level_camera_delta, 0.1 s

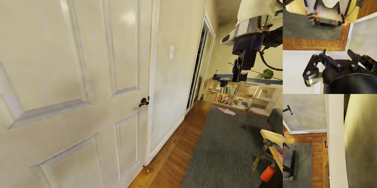R 398 65 356, -8 98 -17, -61 -18 -77, 88. Camera 421, 0 32 95, 100 -1 0

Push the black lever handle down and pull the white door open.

R495502503504499500500
